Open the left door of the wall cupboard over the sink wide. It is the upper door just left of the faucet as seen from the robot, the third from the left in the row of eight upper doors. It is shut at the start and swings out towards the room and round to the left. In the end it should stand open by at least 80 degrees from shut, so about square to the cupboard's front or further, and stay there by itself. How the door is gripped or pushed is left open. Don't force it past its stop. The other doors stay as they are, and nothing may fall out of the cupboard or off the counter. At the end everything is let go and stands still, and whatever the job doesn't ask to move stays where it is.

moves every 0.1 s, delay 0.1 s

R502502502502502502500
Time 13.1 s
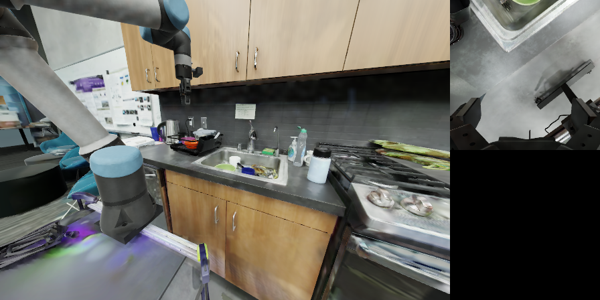C516 R452491417499600501546502411085

R504503504504505505500
R508506509508510509500
R510507512510513512500
R514507519515516516500
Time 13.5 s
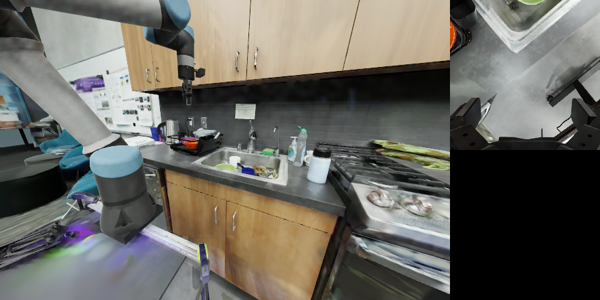C516 R453491419493599508539511408085

R516505524518518518500
R520501529522518520500
R521497531523518519500
R523491533524517518500
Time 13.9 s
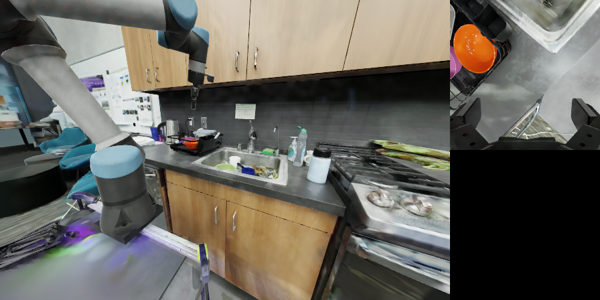C516 R460492428476591535514539409085

R524487534524516518500
R526481534525515518500
R527478533526514517500
R528473530527513516500
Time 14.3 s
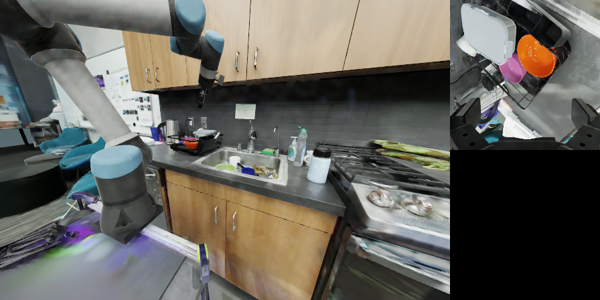C516 R469486440469568566486565426085

R529470529528512516500
R529466525528511517500
R529465523528510517500
R529463518529509517500
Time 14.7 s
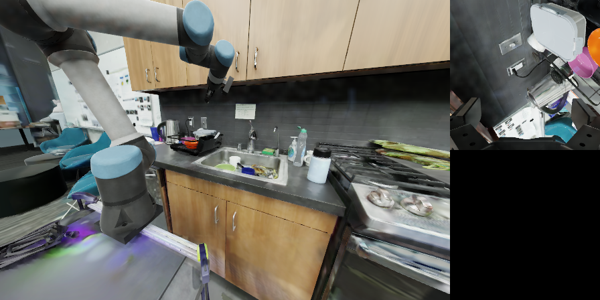C516 R479474450470535589462581456085

R529462516529509517500
R528462511529508518500
R528463509528507518500
R526466505529505518500
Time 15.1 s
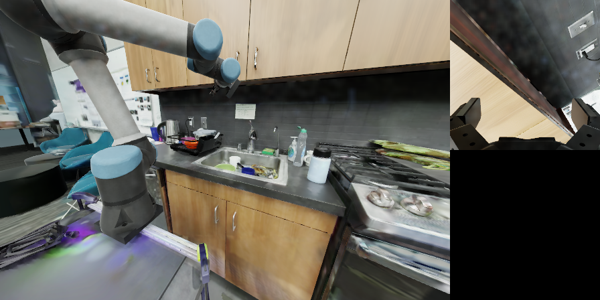C516 R489459456477494597443581492085

R525467503529504518500
R523472498529503519500
R523475496528503520500
R522483494527502521500
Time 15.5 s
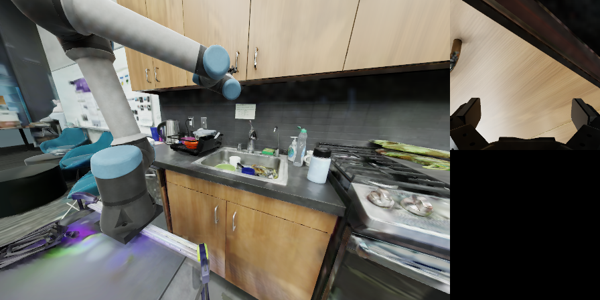C516 R498446456488455589427564522085

R521488494527501521500
R519497493526500522500
R518502493526499523500
R515510494522499521500
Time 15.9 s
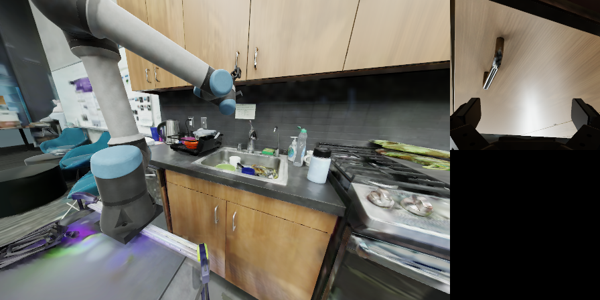C516 R505441454505427568415533541085

R512513496520499519500
R507514498513499514500
R504513499510499511500
R502509499504499505500
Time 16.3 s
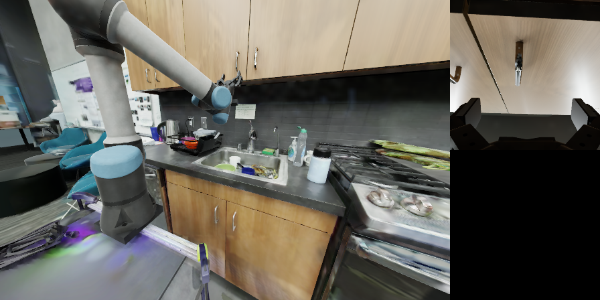C516 R509444452520416550410504544085

R501507500502500503500
R501504501
R500504501
R500504501
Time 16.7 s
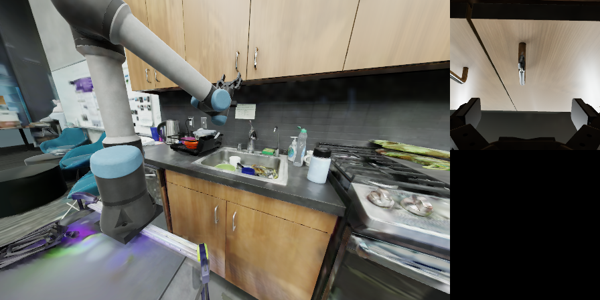C516 R510445452523415547410500544085

R500503501
R500502501
hold
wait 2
R505493506500499500460
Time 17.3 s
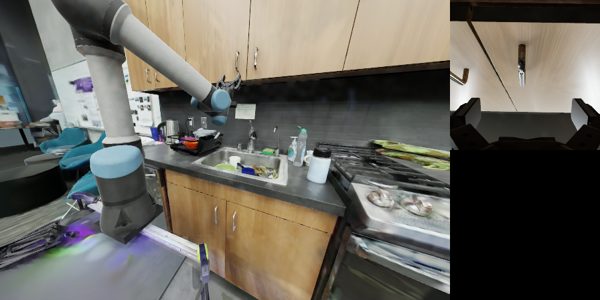C516 R510445452523415547410500544085

R510484513500499500460
R513472520500499500460
R513466522500500500460
R511464520500500500474
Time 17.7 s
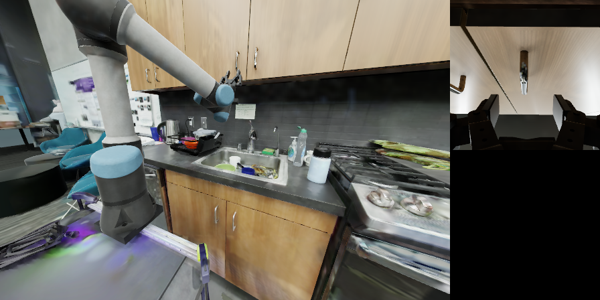C516 R513439456523415548410499543047

R510466517500500500484
R507473512
R505478509
R503486505
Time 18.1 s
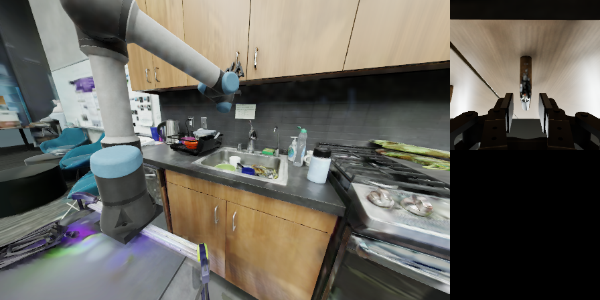C516 R516428462523415548410499543026

R502490504
R501495502
R500497501
hold
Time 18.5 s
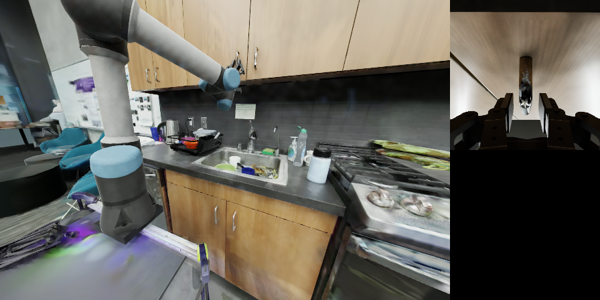C516 R517425463523415548410499543026

hold
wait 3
R500499500500500499484
R500499500500500499484
R500499500500500500485
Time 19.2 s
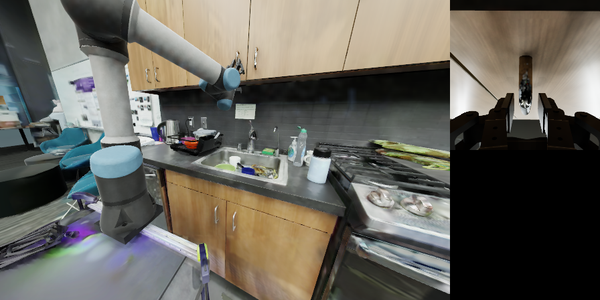C516 R517425463523415548410500543017

hold
hold
hold
hold
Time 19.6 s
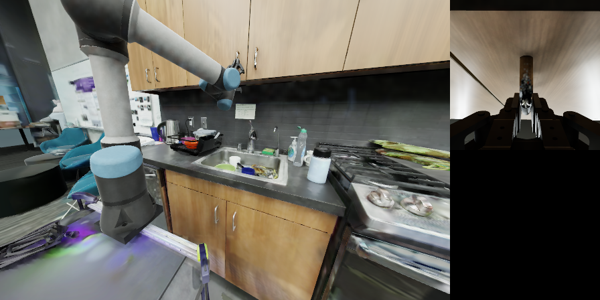C516 R517425463523415548410499543010

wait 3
R497500495500501499500
R493500489500503499500
R488500481500506500500
R485500477500508500500
R483500475500509500500
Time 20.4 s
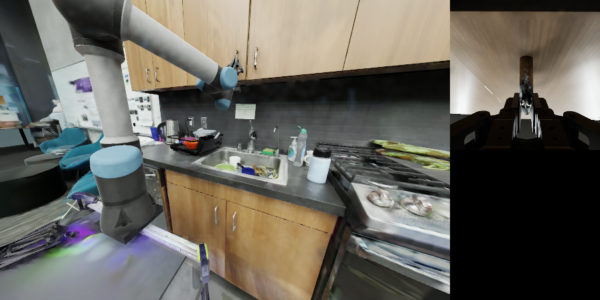C516 R514425459525415546412500547010

R483500476500508500500
R483500477499508500500
R483500478499508500500
R482500478500508500500
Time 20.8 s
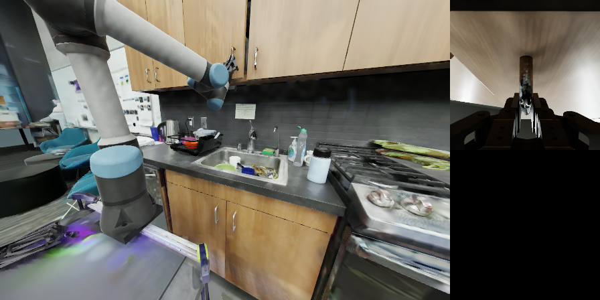C516 R509425451530415544417500556010

R481500478500508500500
R481500479500508500500
R480500479500508500500
R480500480500508500500
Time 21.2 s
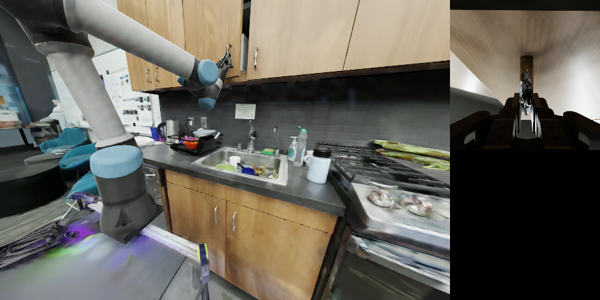C516 R502425444534415541423500564010

R479500480500508500500
R479500481500508500500
R479500482500508500500
R478500482500508499500
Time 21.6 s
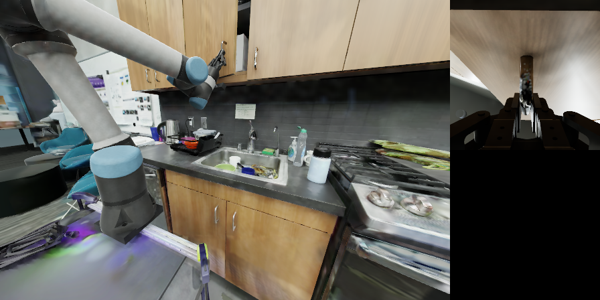C516 R495425437538415537430500572010

R478500483500507499500
R477500483500507500500
R477500484500507500500
R478500486500507500500
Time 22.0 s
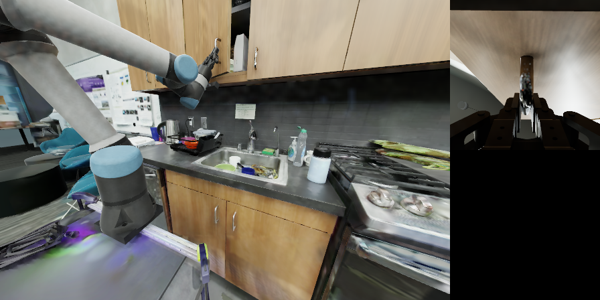C516 R488425431541415533437500578010

R480500488500506500500
R486500492500505500500
R489500494500503500500
R496500498
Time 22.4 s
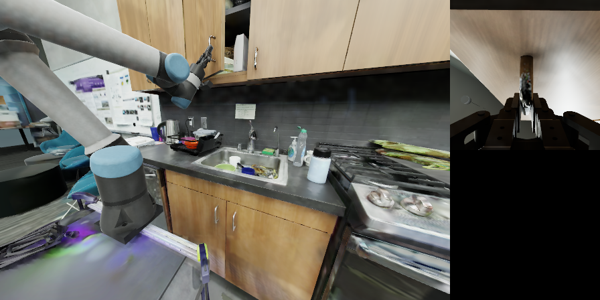C516 R482425428544416530443500582010

R498500500
hold
hold
hold
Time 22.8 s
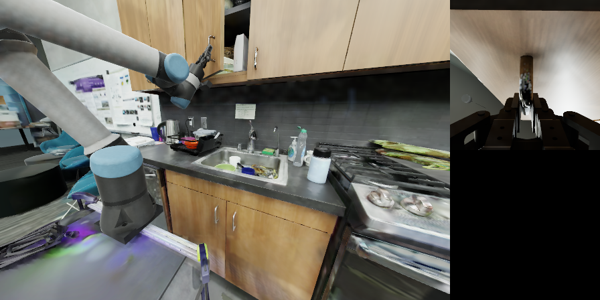C516 R481425427544415530444500583010

hold
R499500500500499499540
R499500500500499499540
R496512498500499499540
R494524496500500500540
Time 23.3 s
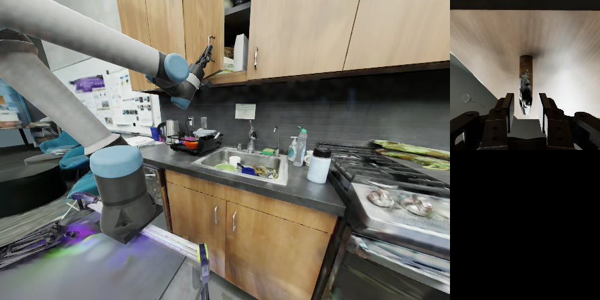C516 R481425427544415530443500582030

R492544496500500500540
R491554497500500500536
R495562506500500500523
R500561514500500500510
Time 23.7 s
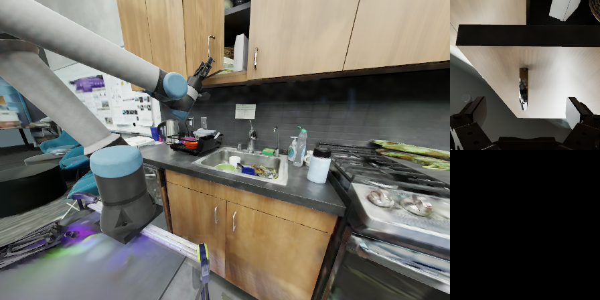C516 R478441426544415530443500582080

R511546523
R519531525
R531512531
R539505536
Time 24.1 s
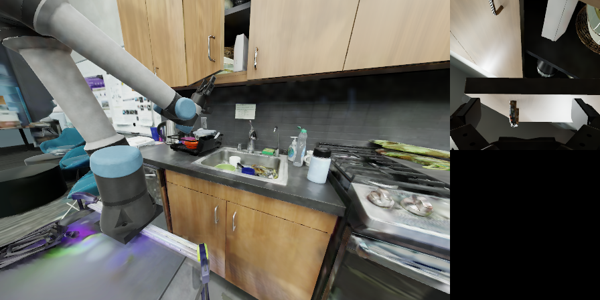C516 R483456434544415530443500582085

R538489531
R532479524
R517470510
R507471503
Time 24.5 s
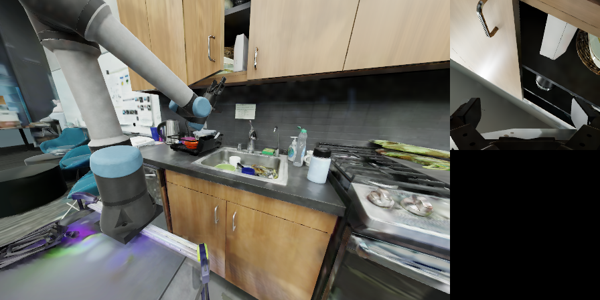C516 R495452445544415530443500582085

R494478493
R488484490
R485494487500502500500
R485498487500503500500
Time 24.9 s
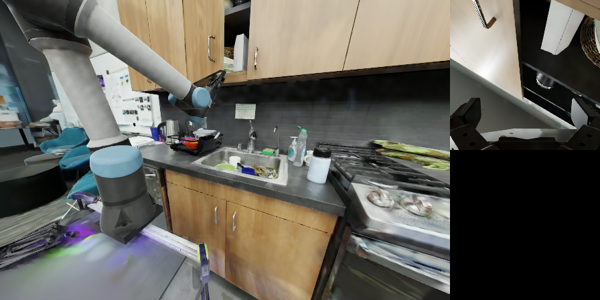C516 R493444443544415530443500582085

R480501483500507500500
R475501480500509500500
R466501475500513500500
R462500473500514500500
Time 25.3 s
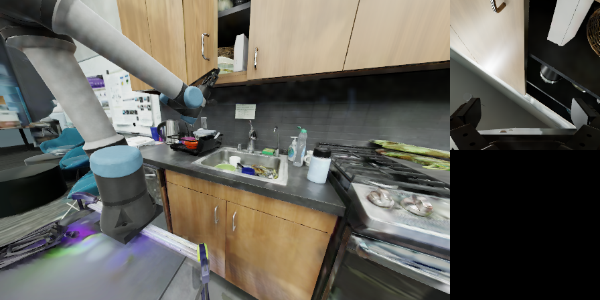C516 R486445437547415526451500587085

R454499471500516499500
R450499472501517499500
R446500474501518500500
R446500477501517500500
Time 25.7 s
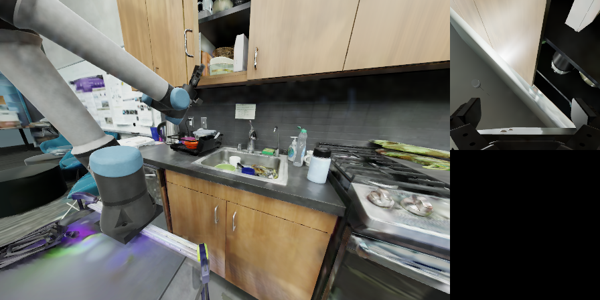C516 R470444428550415516470500595085

R446500481500517500500
R446500484500517499500
R445500488500517500500
R445501490500517500500
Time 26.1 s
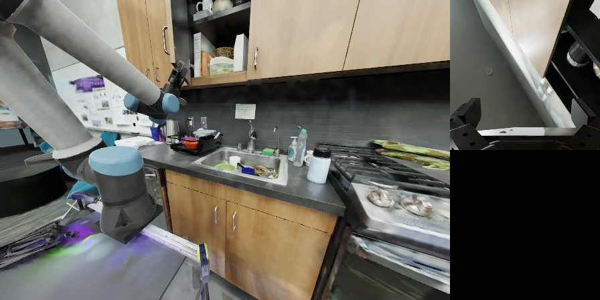C516 R450444422553415504491500600085

R445501494500517500500
R445501496500517500500
R447500500500516500500
R449500502500516500500
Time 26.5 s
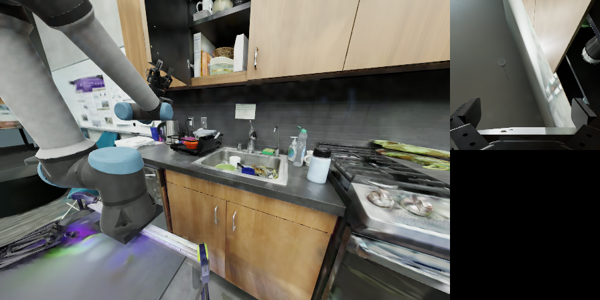C516 R430444420552415493513500599085

R456500505500514500500
R461500506500512500500
R469500506500509500500
R474500505500508500500
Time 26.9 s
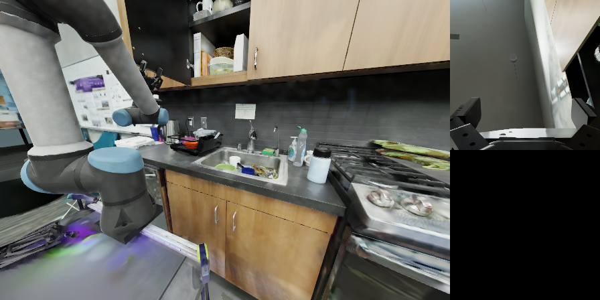C516 R415444422551415485529500596085

R482500504500506500500
R486500503500505499500
R493500501
R498500500
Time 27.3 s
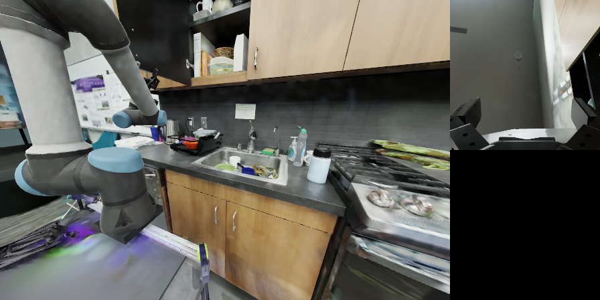C516 R408445423549415481536501593085

hold
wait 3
R500507499
R499514499
R494529502
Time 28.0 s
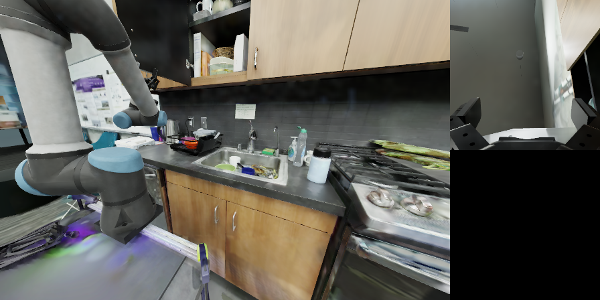C516 R408446423549415481537500593085

R489537504
R478542509
R472540511
R469531512
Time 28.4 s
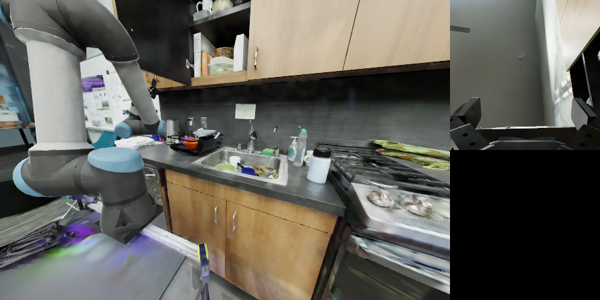C516 R403458425549415480537500593085

R472523511
R480512508
R486508505
R494503502
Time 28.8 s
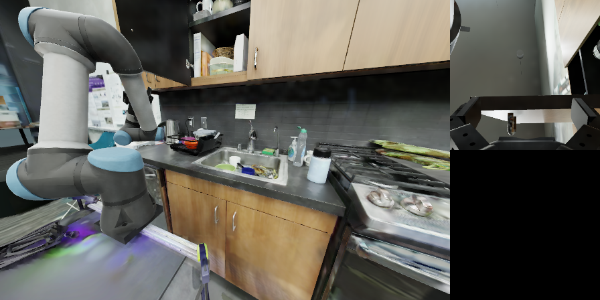C516 R394466428549415481537500593085

R497502501
hold
hold
hold
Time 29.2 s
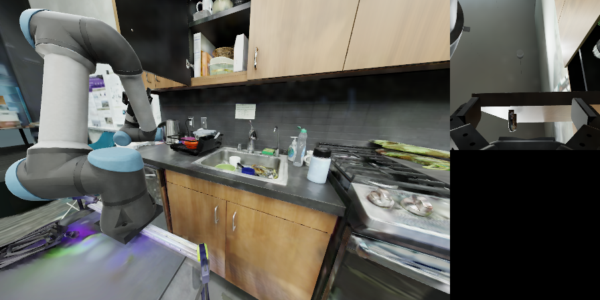C516 R393466429549415481537500593085

hold
hold
hold
hold
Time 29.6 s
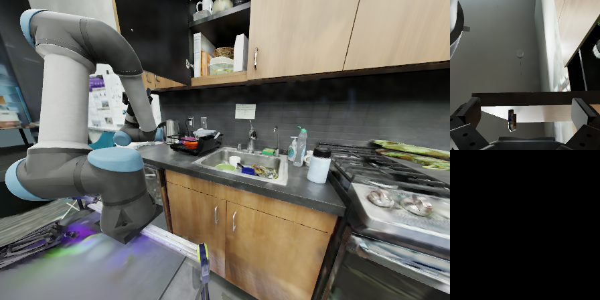C516 R393467429549415481537500593085

hold
hold
hold
hold
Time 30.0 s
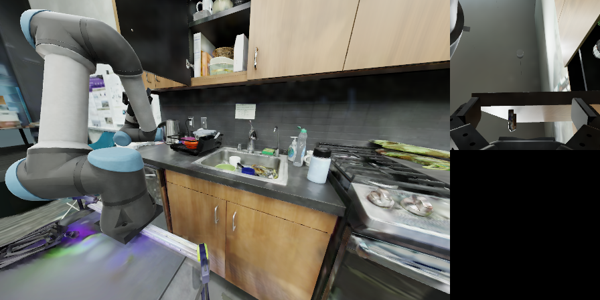C516 R393467429549415481537500593085

hold
hold
hold
hold
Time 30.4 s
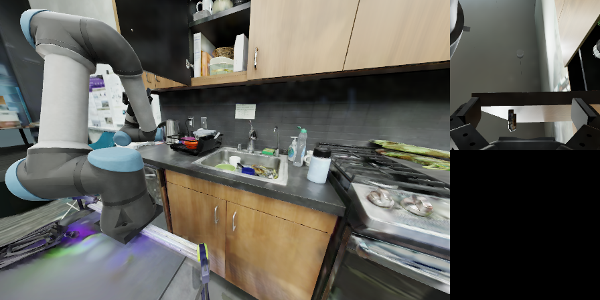C516 R393467429549415481537500593085

done
